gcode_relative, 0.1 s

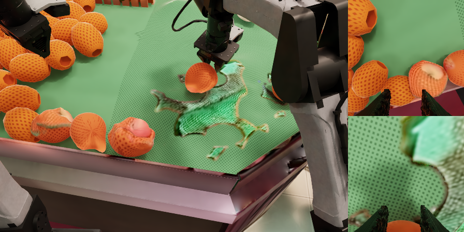R 469 -89 78, 20 -1 -98, -57 -81 -11, 32. L 362 316 223, 17 2 -99, -59 -80 -12, 32. Camera -84 -8 559, 61 4 -79, 3 -100 -3

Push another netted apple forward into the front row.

T1 G91 G1 X-10.3 Y8.2 Z8.3 A0.0 B-0.3 C0.2 S31.6
T2 G91 G1 X0.0 Y0.0 Z0.0 A0.0 B0.0 C0.0 S31.9
